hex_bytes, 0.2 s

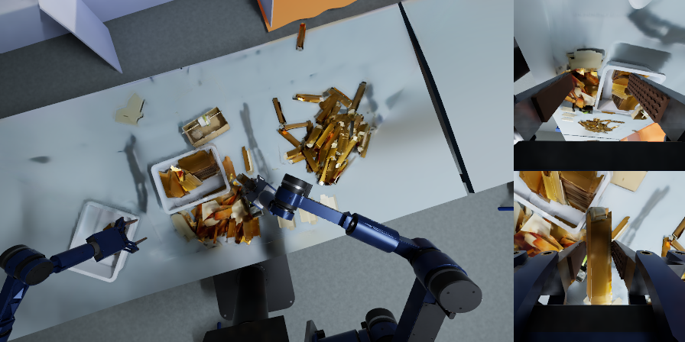R -23 888 9, -27 94 22, 62 0 79, 35. L -446 893 -164, 29 95 14, -49 3 87, 71. Camera 1133, 0 100 7, 100 0 0

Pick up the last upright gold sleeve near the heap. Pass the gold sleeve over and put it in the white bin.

88C6466C68817F86B0FFF5B976577D86F7EA94600C
